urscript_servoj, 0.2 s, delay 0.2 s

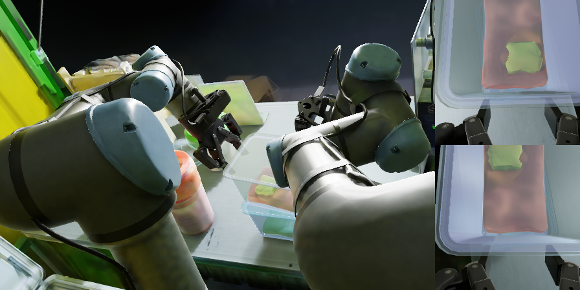R joints -61 -98 -110 -47 109 -52, 514 31 192, 4 40 -92, 99 -12 0, 61. L joints -60 -103 -96 -87 69 129, 540 252 196, -5 -44 -90, -99 12 0, 60. Camera -100 -229 866, 62 50 -60, 39 -86 -32
servoj([-1.0583, -1.7127, -1.9245, -0.8242, 1.9087, -0.9146]) # right
rq_move(79) # right
servoj([-1.0525, -1.8051, -1.6784, -1.5174, 1.2080, 2.2455]) # left
rq_move(79) # left

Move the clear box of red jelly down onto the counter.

servoj([-1.0482, -1.7181, -1.9197, -0.8195, 1.9059, -0.9046]) # right
rq_move(80) # right
servoj([-1.0608, -1.7997, -1.6865, -1.5122, 1.2058, 2.2385]) # left
rq_move(80) # left
